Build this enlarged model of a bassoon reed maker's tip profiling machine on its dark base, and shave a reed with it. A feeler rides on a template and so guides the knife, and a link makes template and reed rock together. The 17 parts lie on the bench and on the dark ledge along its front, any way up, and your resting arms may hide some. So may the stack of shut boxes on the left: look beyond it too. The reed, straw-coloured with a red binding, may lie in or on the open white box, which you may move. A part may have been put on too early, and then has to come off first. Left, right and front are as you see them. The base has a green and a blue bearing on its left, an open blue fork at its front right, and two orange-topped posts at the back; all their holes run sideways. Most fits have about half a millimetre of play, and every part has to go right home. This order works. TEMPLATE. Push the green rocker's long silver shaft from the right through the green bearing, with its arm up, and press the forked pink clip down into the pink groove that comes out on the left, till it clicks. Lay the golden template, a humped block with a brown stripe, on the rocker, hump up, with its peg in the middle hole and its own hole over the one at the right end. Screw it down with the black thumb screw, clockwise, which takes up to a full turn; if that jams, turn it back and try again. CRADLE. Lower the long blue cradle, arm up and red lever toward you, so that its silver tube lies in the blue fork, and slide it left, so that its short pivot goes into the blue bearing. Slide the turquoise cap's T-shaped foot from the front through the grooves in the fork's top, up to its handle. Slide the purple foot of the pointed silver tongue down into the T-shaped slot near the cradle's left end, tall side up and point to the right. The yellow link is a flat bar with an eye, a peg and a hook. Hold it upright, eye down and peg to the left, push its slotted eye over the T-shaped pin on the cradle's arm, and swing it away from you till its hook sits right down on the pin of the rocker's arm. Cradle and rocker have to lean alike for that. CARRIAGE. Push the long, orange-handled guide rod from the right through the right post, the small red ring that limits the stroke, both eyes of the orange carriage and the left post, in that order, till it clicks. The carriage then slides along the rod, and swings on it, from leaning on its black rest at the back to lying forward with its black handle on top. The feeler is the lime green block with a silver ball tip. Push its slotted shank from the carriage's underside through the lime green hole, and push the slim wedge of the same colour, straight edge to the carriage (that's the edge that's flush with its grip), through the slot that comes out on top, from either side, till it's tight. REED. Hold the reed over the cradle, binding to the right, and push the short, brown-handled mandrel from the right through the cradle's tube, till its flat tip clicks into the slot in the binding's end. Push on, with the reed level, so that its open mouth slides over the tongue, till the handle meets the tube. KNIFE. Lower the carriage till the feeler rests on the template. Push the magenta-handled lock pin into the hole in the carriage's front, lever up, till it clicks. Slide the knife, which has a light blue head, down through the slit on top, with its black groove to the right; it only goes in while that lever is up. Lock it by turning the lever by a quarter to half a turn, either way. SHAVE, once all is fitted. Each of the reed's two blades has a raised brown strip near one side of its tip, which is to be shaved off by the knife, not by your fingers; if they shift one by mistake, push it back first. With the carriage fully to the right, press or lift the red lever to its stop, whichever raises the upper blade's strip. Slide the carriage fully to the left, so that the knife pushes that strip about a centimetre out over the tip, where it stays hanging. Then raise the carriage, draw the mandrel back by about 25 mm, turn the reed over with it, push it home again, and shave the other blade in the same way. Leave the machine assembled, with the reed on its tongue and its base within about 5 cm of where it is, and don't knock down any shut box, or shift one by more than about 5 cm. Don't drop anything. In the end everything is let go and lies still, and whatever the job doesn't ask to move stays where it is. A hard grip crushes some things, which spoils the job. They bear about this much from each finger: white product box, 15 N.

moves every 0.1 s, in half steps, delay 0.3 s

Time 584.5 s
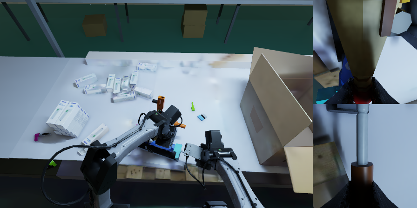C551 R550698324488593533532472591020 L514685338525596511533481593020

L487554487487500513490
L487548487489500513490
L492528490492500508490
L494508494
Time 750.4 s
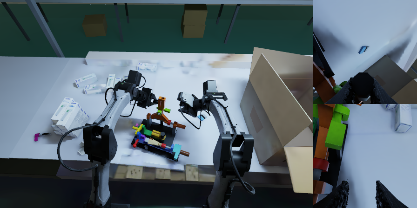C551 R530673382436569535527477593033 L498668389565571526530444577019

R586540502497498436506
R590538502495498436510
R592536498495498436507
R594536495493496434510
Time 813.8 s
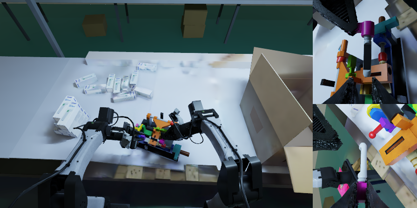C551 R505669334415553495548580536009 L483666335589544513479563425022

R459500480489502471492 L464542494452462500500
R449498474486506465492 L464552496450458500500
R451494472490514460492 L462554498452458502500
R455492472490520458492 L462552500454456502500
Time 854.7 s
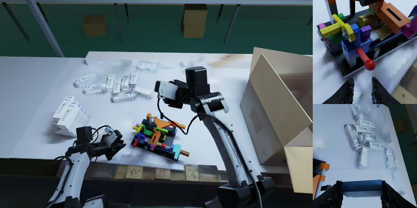C551 R504624366440552561521437575041 L459681334568558545560493420022

R460482428482486535490
R461506436476490535490
R470504453481492529490
R476516467481496525490
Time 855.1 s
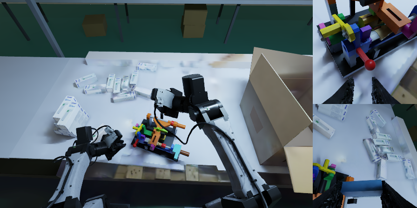C551 R497626354429550550522449583041 L459681334568558545560493420022

R483518481483500523490
R487534483481502521490
R491544486479506519490
R495544488481508519490
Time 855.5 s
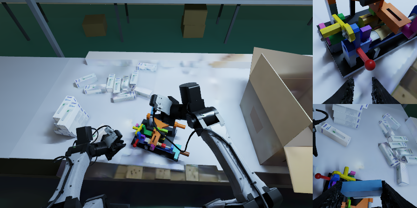C551 R494635349424550541525465590041 L459681334568558545560493420022

R498542490483508519490
R498512494493506516490
R500510494493506516490
R500518492493508516490
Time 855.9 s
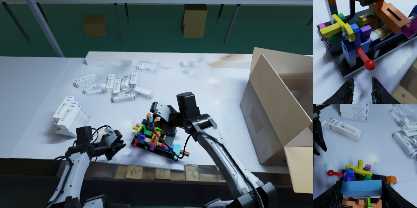C551 R493650347423554535530481594041 L459681334568558545560493420022

R503536488487508515490
R505536488487508513490
R506518492493508512490
R504510494497506512490
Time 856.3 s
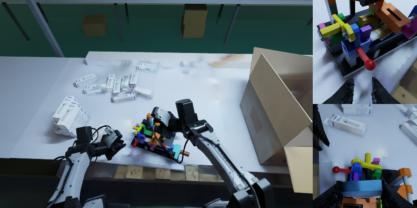C551 R493660346423555532533492594041 L459681334568558545560493420022

R502504496499504512490
R500496498503502512490
R500492500505502512490
R500490500504502510490
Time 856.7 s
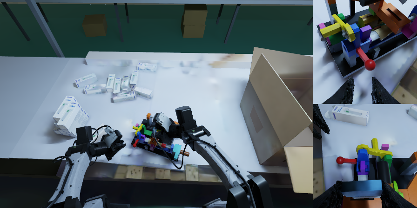C551 R495670344423557530537501593041 L459681334568558545560493420022

R500488500504502508490
R498486500506500508490
R498486500506500508490
R498486500504500508490
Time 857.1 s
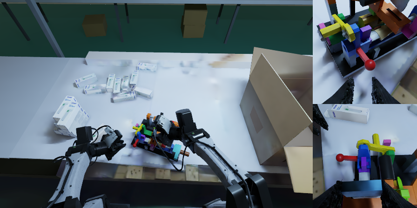C551 R495673343423556530538502592041 L459681334568558545560493420022

R498484500504500508490
R498484500504500508490
R500488498504500506490
R500488498502500506490
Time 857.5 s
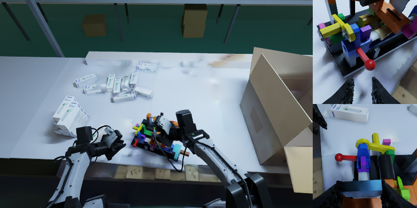C551 R495673344423555531538502592041 L459681334568558545560493420022

R498488498502500506490
R498488498504500506490
R498488498502500506490
R500490498502500506490
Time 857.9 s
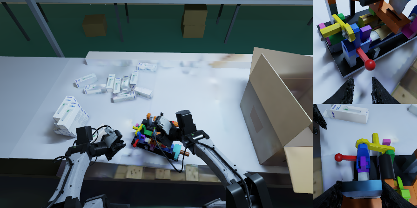C551 R495674344422555531538501592041 L459681334568558545560493420022

R498486500502500506490
R498486498502500506490
R498486498502500506490
R498486498502500506490
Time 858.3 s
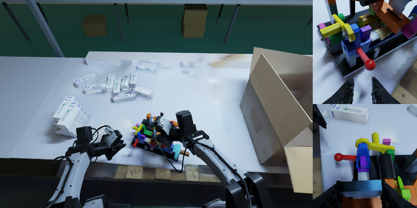C551 R495674344422555531538501592041 L459681334568558545560493420022

R500486498
R500488498
R500488500
R502490500
R502492500
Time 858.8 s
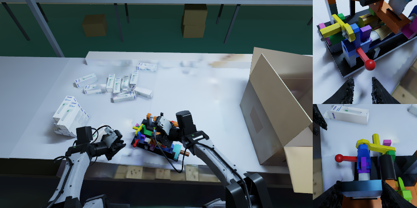C551 R494674344422554531538502592041 L459681334568558545560493420022

R502496500
hold
hold
hold
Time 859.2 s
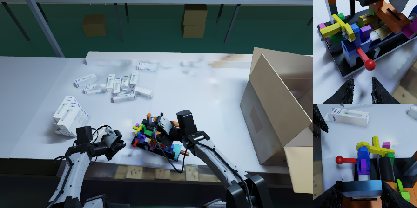C551 R495673344421552532538502592041 L459681334568558545560493420022

R500502500498500500490
R500502500496500502490
R500502500494498504490
R500502500494498506490
R500504500492498506490
R498506500492498506490
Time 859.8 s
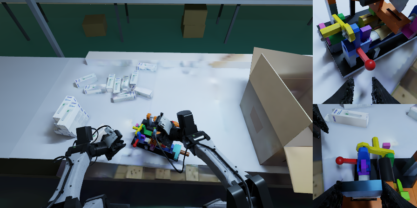C551 R495672344421552532538502592041 L459681334568558545560493420022

R498508500490498506490
R498510502490498506490
R496512502490498506490
R496514502488498505490
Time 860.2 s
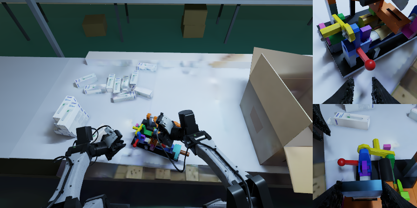C551 R495671343419550530538505593041 L459681334568558545560493420022

R496518502488498505490
R498520502488498505490
R498520504488498505490
R496520502488498505490
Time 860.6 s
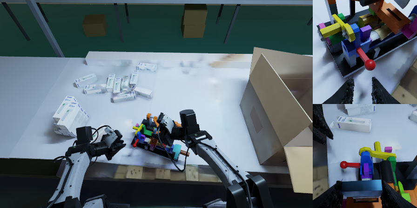C551 R495670343417547529537508593041 L459681334568558545560493420022

R496522502488498505490
R496522502488498503490
R498524502490500500490
R498524502492500500490
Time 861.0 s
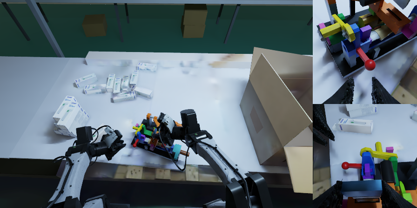C551 R495670343415546527536511593041 L459681334568558545560493420022

R498524502494500500490
R498524504494500500490
R498522504494500498490
R498522504494500498490
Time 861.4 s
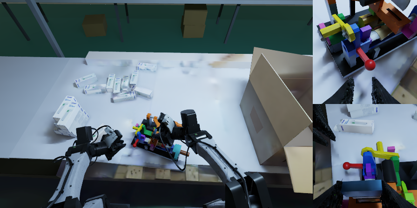C551 R495671343415545527536513592041 L459681334568558545560493420022

R498522504494500498490
R498522504494500498490
R498522504494500498490
R498522504492500498490
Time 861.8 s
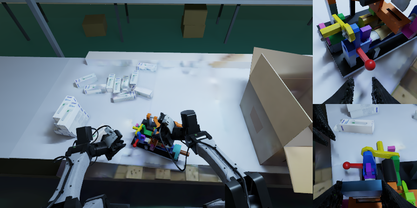C551 R495671343415545527536513592041 L459681334568558545560493420022

R498520502494500498490
R498510500
hold
hold
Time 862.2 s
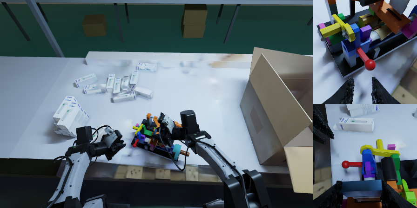C551 R495673344415546526536515592041 L459681334568558545560493420022

hold
R498502500
R498504500
R498506500500498500490
R500506500
R500506498
R498506496500496498490
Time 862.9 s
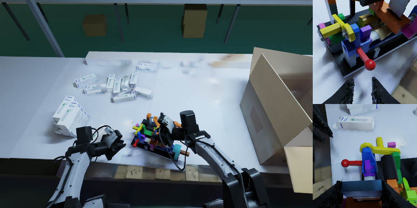C551 R495674344415546526536516592041 L459681334568558545560493420022

R498506496
R498506496
R498504496
R498506496
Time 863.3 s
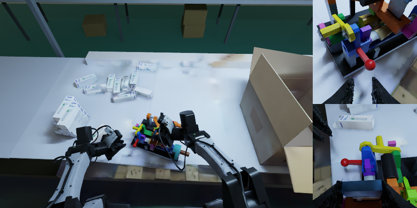C551 R495675344415546525536516592041 L459681334568558545560493420022

R498506496
R500508498
R500510498
R500510498
R498510496
R498508498
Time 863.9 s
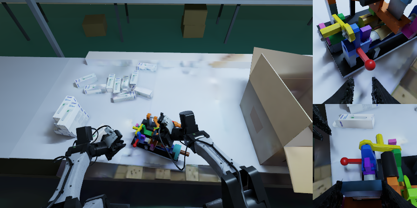C551 R495676344415547525536517592041 L459681334568558545560493420022

R498508498
R498508498502496498490
R498508498
R500506498
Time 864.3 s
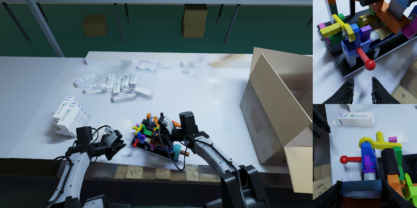C551 R495678344415547525536518592041 L459681334568558545560493420022

R500504498
hold
hold
hold
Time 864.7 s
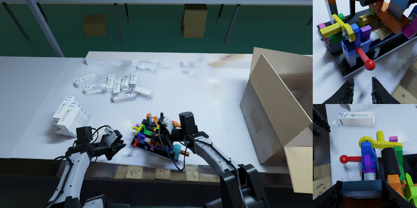C551 R495678344415547524536518592041 L459681334568558545560493420022

hold
R502506500
R502508500
R500512500
